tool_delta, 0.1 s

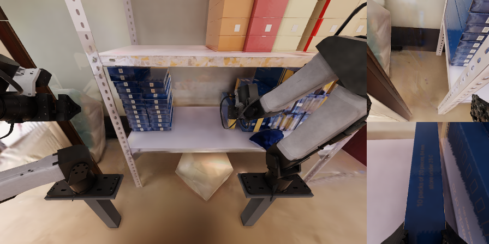R 263 346 586, 5 54 84, 100 -1 -5, 20. L -364 190 339, -1 52 85, 100 -3 3, 94. Camera 426, 0 57 82, 100 0 0

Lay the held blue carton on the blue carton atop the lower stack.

R512502496498504501480 L500500500
